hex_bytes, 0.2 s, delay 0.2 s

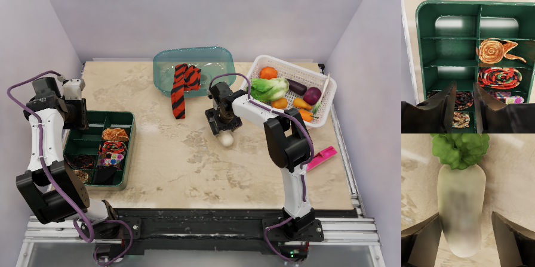R 97 946 531, -10 96 26, 93 -1 36, 67. L -402 799 472, 0 86 51, 100 0 0, 24. Camera 977, 0 88 48, 100 0 0

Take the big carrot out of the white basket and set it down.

8768BF60C8607EA6EF362800800800800800800B6F
